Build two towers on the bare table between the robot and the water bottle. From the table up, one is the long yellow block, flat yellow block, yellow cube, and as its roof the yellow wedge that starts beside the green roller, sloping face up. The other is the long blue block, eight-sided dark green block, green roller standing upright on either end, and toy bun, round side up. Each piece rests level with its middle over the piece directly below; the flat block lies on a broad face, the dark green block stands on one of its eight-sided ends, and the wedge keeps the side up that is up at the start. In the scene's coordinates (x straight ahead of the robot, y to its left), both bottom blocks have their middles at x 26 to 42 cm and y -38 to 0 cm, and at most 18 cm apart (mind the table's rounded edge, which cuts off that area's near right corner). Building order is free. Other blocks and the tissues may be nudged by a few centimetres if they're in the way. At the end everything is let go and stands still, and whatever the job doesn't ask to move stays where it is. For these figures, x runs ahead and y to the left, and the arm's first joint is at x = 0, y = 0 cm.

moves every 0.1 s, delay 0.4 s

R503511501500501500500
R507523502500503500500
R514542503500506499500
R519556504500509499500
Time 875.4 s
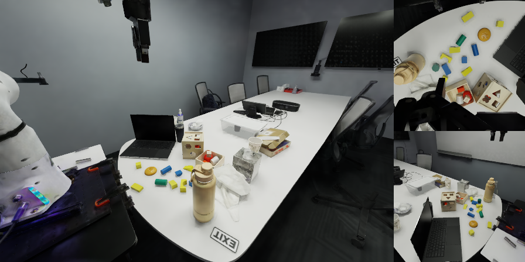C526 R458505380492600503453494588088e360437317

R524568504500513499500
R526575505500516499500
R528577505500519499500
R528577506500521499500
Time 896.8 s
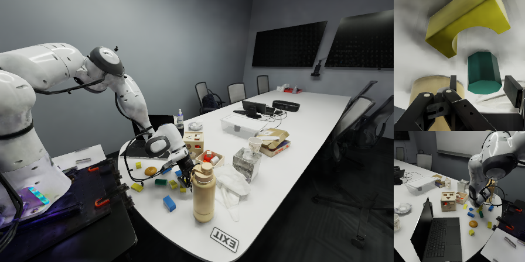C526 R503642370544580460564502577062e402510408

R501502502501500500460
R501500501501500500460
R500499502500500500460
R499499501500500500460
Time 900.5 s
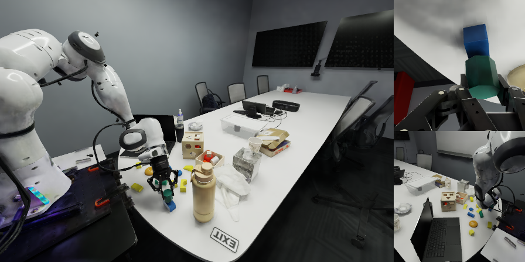C526 R470632352526580446590500543038e383497410

R501505500
R502509500
R502511500
R502513500
R502513500
R502513500
R503512499
R503511499
R503511499
R503511500
R504509499500500500524
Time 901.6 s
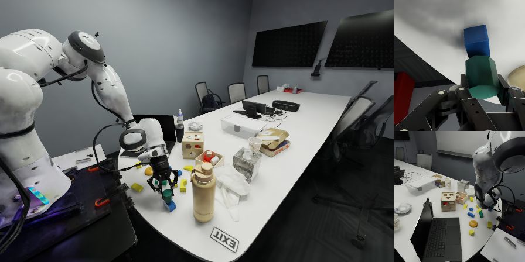C526 R470632352525581446590500543038e383497410

R504506499500500499524
R504503499500500499524
R503501500500499499517
R499489504500499499507
R496477508
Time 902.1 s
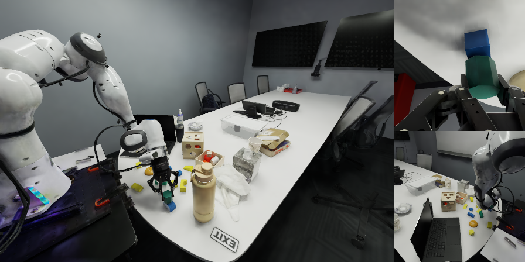C526 R470634352524581447590501543042e385498410

R486462521500500500492
R476448532500500501492
R470454544508493507492
R468465549516485512500
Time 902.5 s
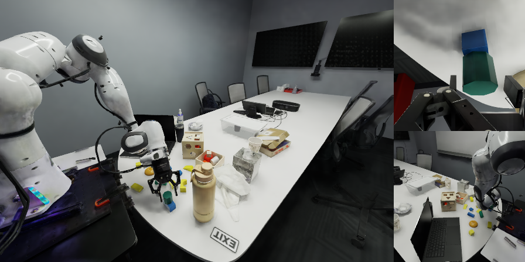C526 R471635352525581446590500543062e384499411

R471481539522479520500
R482486524520483519500
R490489518522483520500
R497486518520485516500
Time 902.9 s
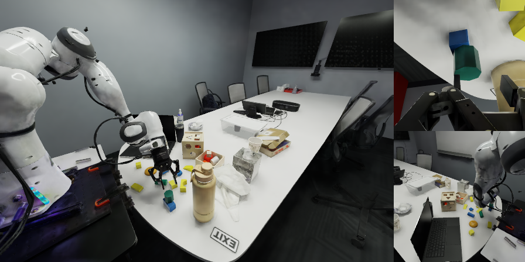C526 R470625362530581450588497548054e376492409

R494490521520481519500
R494488520517482516500
R493490522518478519500
R494490518515481515500
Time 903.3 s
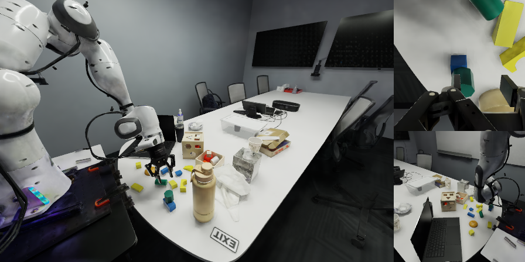C526 R466626370523592469578502563054e393475399

R492496520517476521500
R490501522518470527500
R489507522518467532500
R490510519517466534500
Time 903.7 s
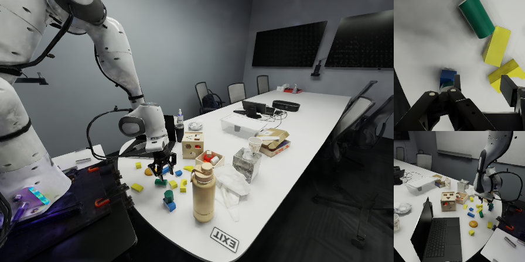C526 R466626374511599488567502574054e414464380

R489514515513470531500
R487520512509473528500
R484523508505478523500
R484523505503481518500
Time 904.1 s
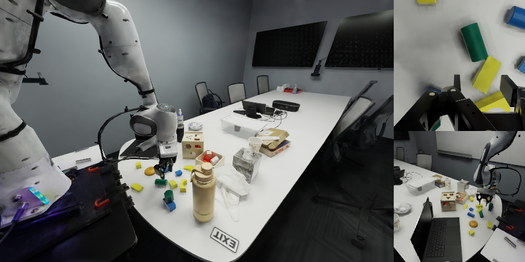C526 R464628381485599506544502590054e426463365

R488517502501487512500
R491509499501491508500
R494502497500494505500
R495497495500495504500
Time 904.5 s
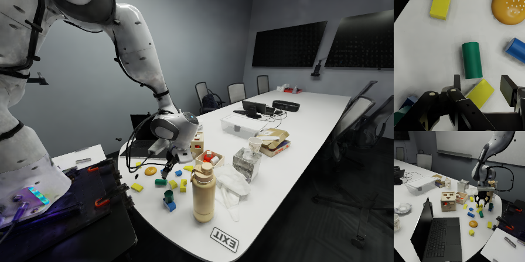C526 R462632384459591510522500597054e434469361

R495495495500496504500
R494495494500496504500
R495496495500497503500
R497497496
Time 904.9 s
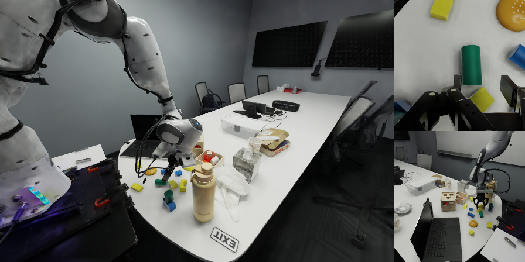C526 R460637386453588508516500599054e437475363

R498497498
R499498499
hold
hold
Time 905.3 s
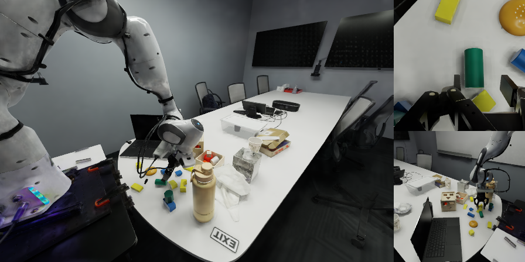C526 R459636385451587507514500599054e438475363

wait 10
R495506501
R492513503
R487521504
R484529506
R484533506
R485534505
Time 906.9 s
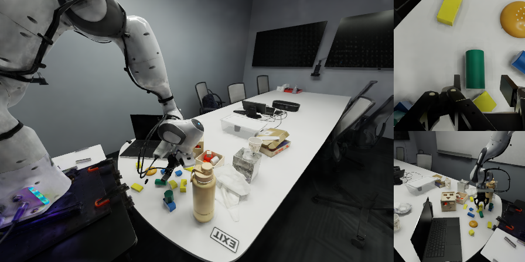C526 R459635385450586507513500599054e438475363

R489529504
R492524504
R497517504501501497500
R500513505501501497500
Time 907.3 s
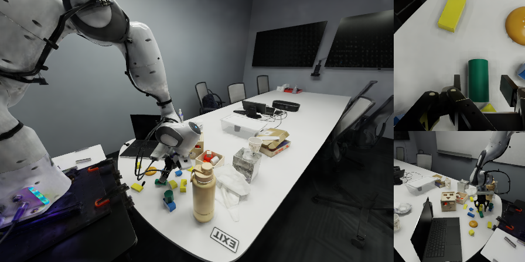C526 R454640385448585505512501599054e439477364

R501511505501502497500
R501510505501502497500
R501510505501502498500
R501510505
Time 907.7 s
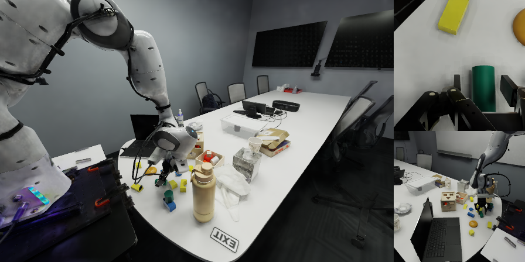C526 R451644384448585505511502599054e440480365

R500509504501501498460
R500507503501500499460
R500504502500500499460
R501502501500500500460
